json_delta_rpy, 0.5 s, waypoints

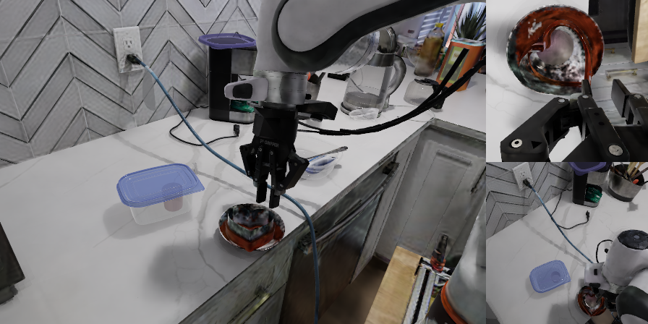R 359 118 117, -15 23 -96, -97 13 18, 28. Camera 143 513 470, 48 -70 -53, -80 -60 5

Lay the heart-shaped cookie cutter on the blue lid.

{"arm": {"position": {"x": -5.3, "y": 7.9, "z": -59.6}, "rotation": {"roll": 0.0, "pitch": 0.0, "yaw": 2.4}}}
